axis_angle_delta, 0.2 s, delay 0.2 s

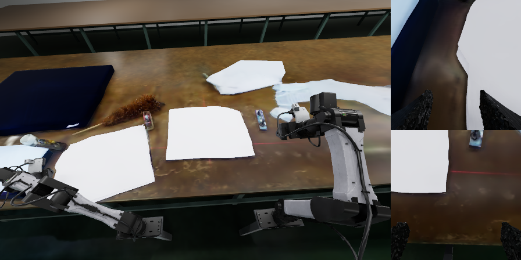R 280 -368 316, 47 2 -88, 1 -100 -2, 94. L 293 897 60, 59 32 -74, 24 -95 -22, 51. Camera -97 47 857, 62 -1 -78, -6 -100 -3

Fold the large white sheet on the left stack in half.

left position: -0.6 0.0 -3.3; rotation: -0.98 -0.17 0.01 4.8; gripper: 5.0
